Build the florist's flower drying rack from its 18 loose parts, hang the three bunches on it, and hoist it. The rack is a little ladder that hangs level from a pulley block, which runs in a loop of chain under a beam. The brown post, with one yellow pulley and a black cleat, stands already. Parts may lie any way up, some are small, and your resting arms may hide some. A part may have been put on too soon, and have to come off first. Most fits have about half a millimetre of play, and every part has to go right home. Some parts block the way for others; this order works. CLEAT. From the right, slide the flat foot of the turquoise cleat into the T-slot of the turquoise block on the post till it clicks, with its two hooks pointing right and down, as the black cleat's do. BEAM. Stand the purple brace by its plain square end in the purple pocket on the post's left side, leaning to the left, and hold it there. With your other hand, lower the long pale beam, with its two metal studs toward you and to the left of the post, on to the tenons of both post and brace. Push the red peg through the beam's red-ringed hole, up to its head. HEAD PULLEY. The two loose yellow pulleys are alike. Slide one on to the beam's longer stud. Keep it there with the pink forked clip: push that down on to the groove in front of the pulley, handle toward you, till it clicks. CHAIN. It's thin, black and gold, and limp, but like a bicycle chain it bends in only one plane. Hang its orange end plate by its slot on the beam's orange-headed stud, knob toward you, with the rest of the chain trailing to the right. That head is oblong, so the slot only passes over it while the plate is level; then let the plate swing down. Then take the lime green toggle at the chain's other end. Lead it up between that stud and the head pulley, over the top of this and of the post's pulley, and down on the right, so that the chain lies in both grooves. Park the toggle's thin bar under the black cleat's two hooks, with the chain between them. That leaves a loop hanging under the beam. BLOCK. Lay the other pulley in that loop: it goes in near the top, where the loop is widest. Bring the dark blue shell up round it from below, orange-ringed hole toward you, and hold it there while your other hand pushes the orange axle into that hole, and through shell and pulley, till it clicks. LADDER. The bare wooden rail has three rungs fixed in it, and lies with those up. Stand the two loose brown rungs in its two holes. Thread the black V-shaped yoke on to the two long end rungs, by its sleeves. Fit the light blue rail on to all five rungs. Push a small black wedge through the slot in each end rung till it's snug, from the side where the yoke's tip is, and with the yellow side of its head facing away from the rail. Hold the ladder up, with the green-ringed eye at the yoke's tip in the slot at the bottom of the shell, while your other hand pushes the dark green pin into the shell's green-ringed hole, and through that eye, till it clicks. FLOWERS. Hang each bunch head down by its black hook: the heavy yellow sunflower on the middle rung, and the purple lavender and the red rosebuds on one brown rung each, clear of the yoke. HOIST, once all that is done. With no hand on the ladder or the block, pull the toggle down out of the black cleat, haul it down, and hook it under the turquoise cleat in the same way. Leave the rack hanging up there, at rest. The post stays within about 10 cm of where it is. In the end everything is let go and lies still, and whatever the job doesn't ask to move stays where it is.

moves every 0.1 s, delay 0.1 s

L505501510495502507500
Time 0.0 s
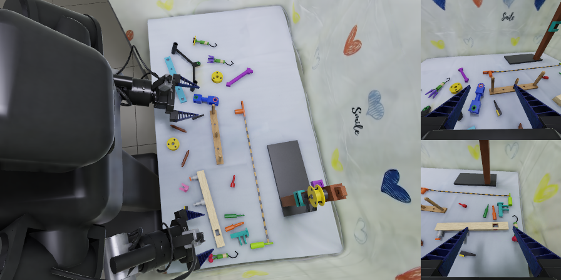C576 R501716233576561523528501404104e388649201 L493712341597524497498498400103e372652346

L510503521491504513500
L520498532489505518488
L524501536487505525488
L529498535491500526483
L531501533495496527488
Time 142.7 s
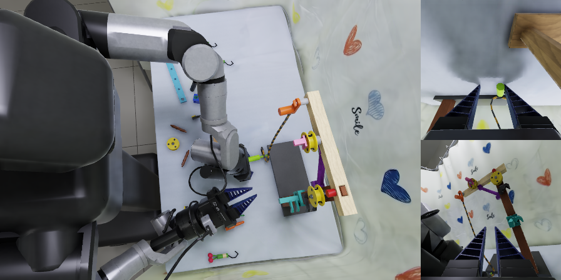C576 R532683260581455537553531421021e428675201 L538740289541591506485500599056e494631330

hold
L501500500500500500479
L500500500500500500479
L500500500500500500489
hold
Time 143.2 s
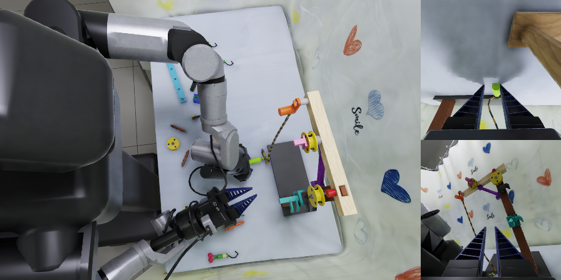C576 R532683260581455537553531421021e428675201 L539740289541591506485500599036e494631330

hold
hold
hold
L500500500500500500471
L500500500500500500471
L500500500500500500485
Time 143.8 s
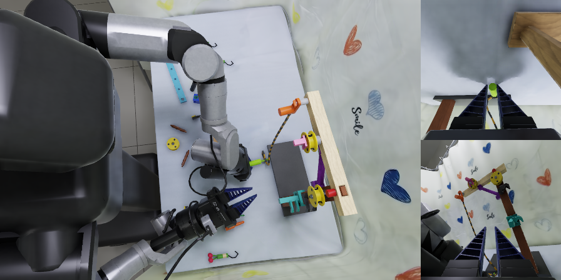C576 R532683260581455537553531421021e428675201 L539740289541591506485500599020e494631330

L500500500500500500489
L500500500500500500490
L500500500500500500490
hold
hold
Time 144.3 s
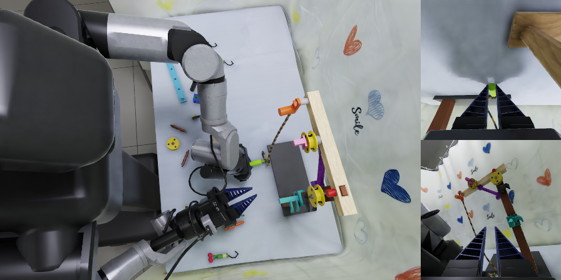C576 R532683260581455537553531421021e428675201 L539740289541591506485500599018e494631331

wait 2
L501497496497501500490
L501495491494502499490
L503491488491503498490
L502490485489504498490
L502482490488502498490
L500474494487501498490
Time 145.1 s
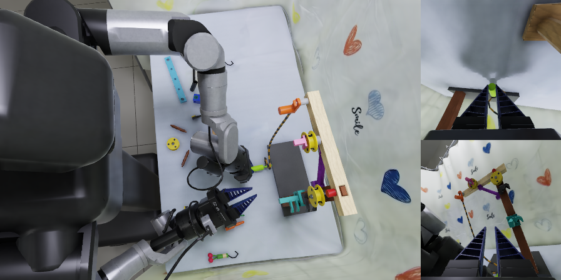C576 R532683260581455537553531421021e428675201 L540736283544589491490515598018e495629337

L500466498486501497490
L499461499486501498490
L499460501486500498490e493480537
L500458500485500497490
L499459502486500498490
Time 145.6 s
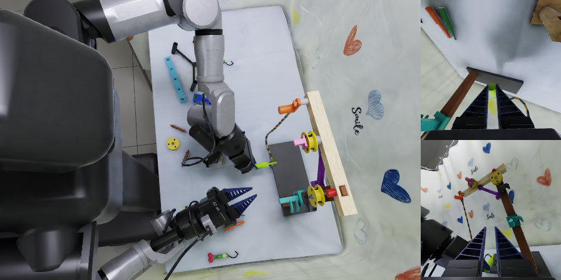C576 R532683260581455537553531421021e428675201 L540719283548583471492537593018e493621354

L499460503487500498490
L499460504488500498490
L499460505488500498490
L500460506488500498490
L499461507489499498490
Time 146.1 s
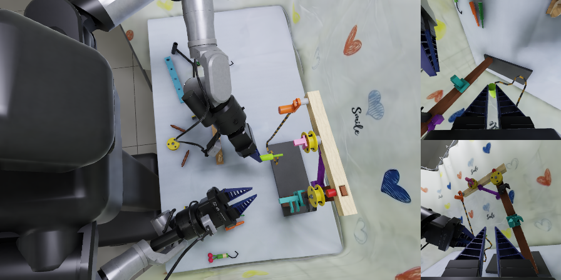C576 R532683260581455537553531421021e428675201 L540696285551570450495560580018e484613373

L499460508490499498490
L499459507489500498490
L500459507489500498490
L500460508490500498490
L500460507491500498490
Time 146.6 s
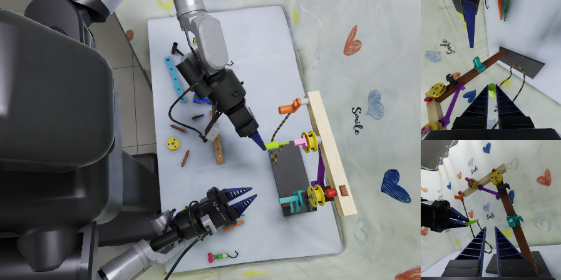C576 R532683260581455537553531421021e428675201 L539675288553558438497575567018e473606385

L500459506491499499490
L501458503491499498490
L501458502492500498490
L500458502492500498490
L501457502492500498490
